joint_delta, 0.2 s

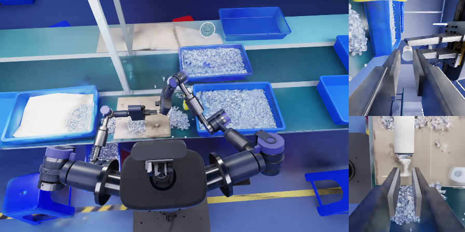R joints 150 -98 -105 -67 28 114 -45, 467 24 170, 0 29 -96, 100 1 0, 13. L joints 65 95 -96 -76 -83 79 -10, 465 64 159, -1 -100 0, -1 0 100, 15. Camera -189 -37 1286, 48 -2 -88, -6 -100 -1

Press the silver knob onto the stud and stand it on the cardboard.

R500500500500500500500495 L499501501500501499502495
